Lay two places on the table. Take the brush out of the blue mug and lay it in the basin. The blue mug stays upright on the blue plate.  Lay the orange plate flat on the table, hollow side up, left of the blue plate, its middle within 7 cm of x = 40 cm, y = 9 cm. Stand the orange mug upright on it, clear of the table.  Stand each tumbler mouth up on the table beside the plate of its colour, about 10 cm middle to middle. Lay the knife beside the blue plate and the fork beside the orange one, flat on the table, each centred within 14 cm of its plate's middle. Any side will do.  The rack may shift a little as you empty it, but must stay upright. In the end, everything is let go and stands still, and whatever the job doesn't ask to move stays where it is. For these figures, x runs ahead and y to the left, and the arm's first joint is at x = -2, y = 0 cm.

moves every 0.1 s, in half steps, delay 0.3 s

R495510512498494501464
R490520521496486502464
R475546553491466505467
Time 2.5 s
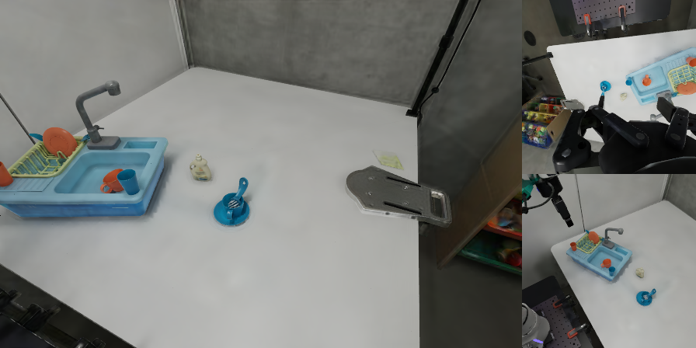C542 R395503327531595505417524551088e370449204

R463570582488450508477
R449594608483434511486
R443610623479426513500
R439616632476420514500
R436614640475418513500
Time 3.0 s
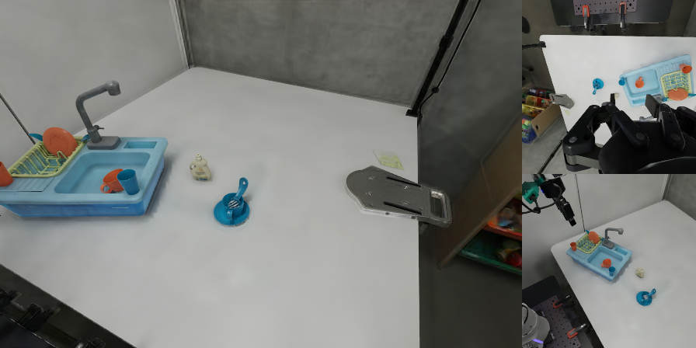C542 R391508334528596507410523536054e374447209

R435608647475416513500
R434606650478416514500
R433606651478416514500
R434608652478416514500
R433610651478416514500
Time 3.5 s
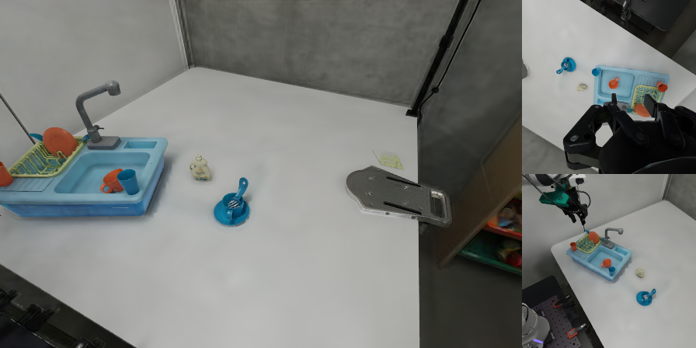C542 R380529355517598504403517485052e383440235

R434612652479416515500
R434616650479416515500
R436618649477416516500
R438622643476416514500
R441624640476418514500
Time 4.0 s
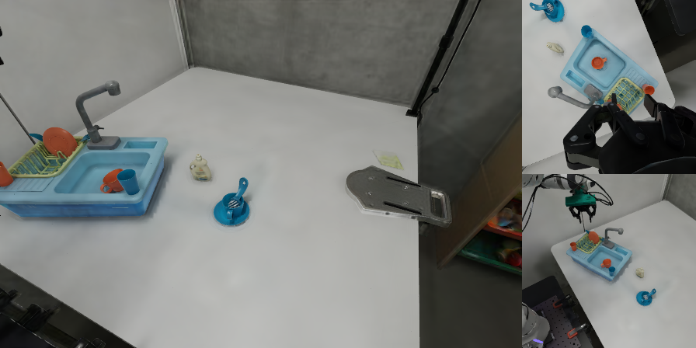C542 R368550378509600497423505436052e392446270

R450606619479432513500
R460590599483444511500
R470572582484454508500
R474560573486456507500
R475568566488458506500
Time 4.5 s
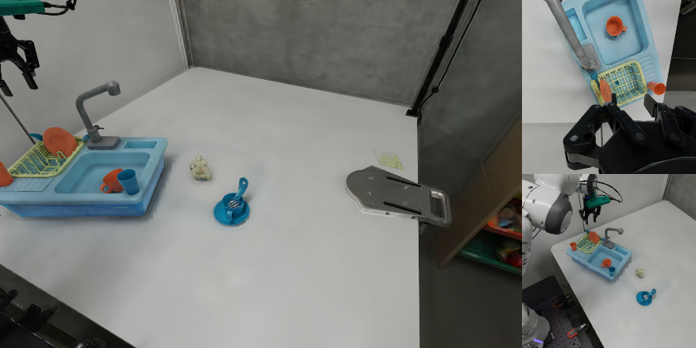C542 R357573400504599487464489407052e394469300

R476586564489458505500
R485580546491470505500
R494568532495482503500
R504538521498490501500
R510510515
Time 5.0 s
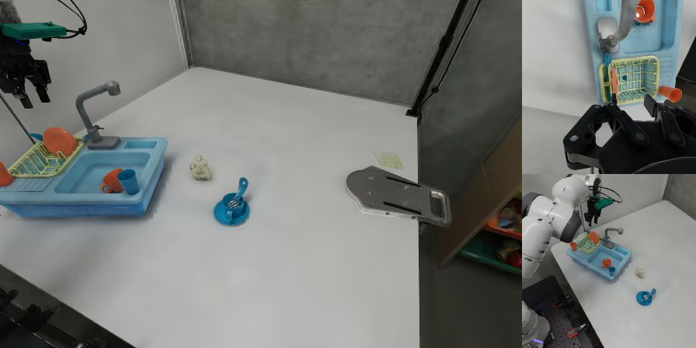C542 R351587410504598480491480402052e389491313

R512492510
R510486506
R508490503
R508492498
R506496499
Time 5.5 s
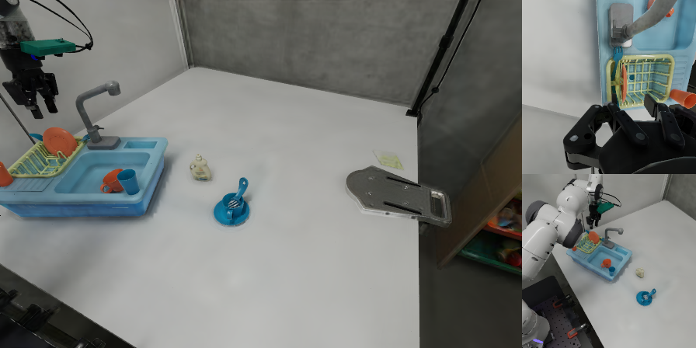C542 R350594413502598479496479402052e386501316

R506498499
R504500500
hold
hold
hold
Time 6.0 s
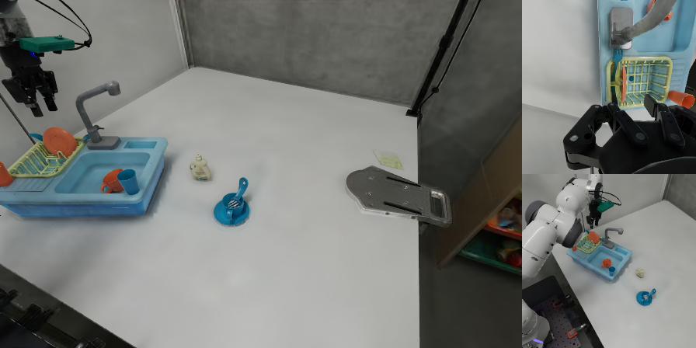C542 R351593413504598479498479402052e386501316

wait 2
R499508498
R500516496
R500536491
R498556487500498500500
R497566486
R495568487
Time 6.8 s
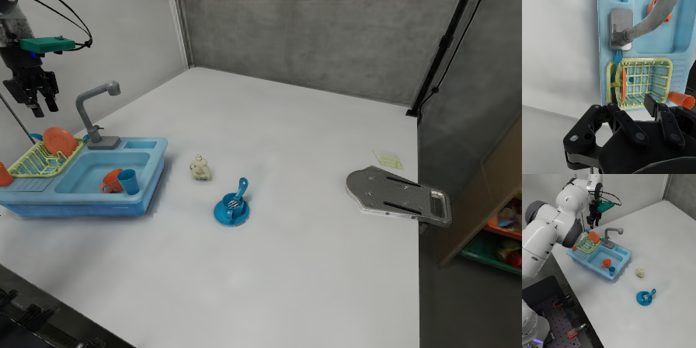C542 R351594413505598479498479402052e385502316

R495552491
R497534495
R499516498
R497508499
R497504499
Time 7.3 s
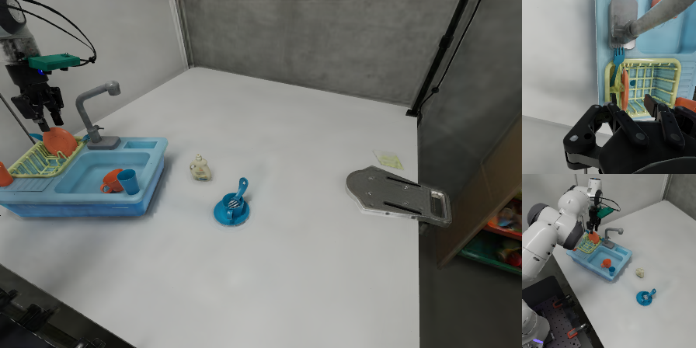C542 R351604410506597477499477403052e386504317

R497504499
R497504499
R497504499
R500504496
R501500493
R503496492
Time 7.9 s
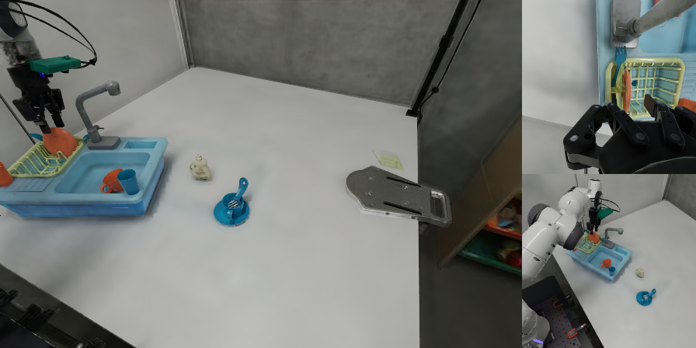C542 R351605411505597478499478402052e386505317

R501492493
R500492496
R498494496
hold
hold
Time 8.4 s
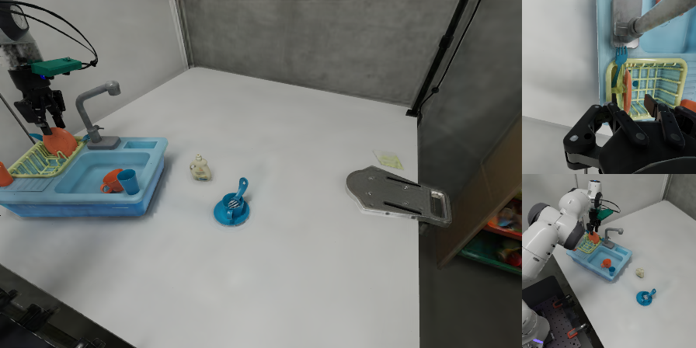C542 R352606410505598479499479402052e387503317

R496504502
R497504504
R497502504
R497502504
R497504504500500500460
R499504503500500500460
R499504503500500500460
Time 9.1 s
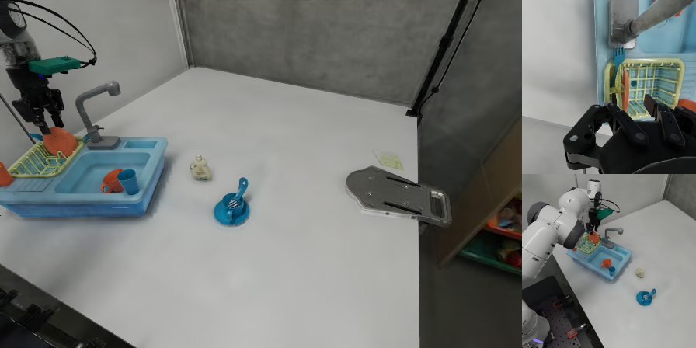C542 R351605410505598479498479402052e387502317

R499504503500500500460
R499504503500500500470
R499504503500500500479
R499504503500500500489
R499502503498500501495
